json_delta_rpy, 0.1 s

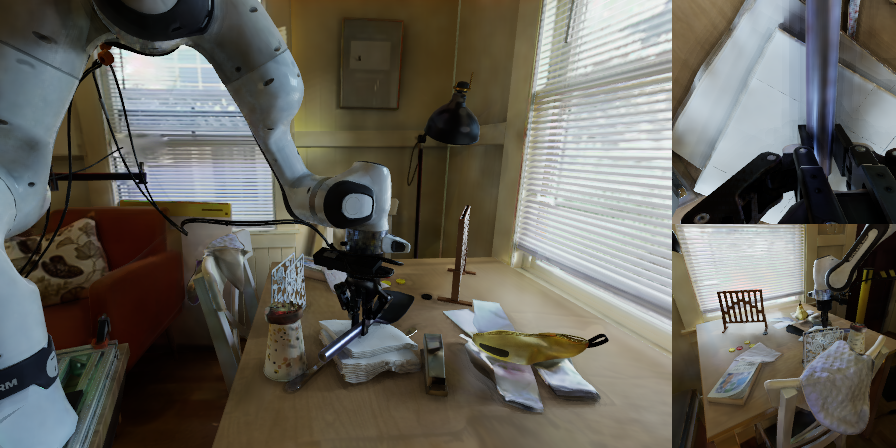R 562 49 55, -7 -5 -100, -52 85 0, 20. Camera 250 -526 424, 39 89 -21, 92 -40 1

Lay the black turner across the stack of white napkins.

{"arm": {"position": {"x": 0.4, "y": 0.1, "z": -0.2}, "rotation": {"roll": 0.1, "pitch": 0.0, "yaw": 0.4}, "grip": 0.00}}
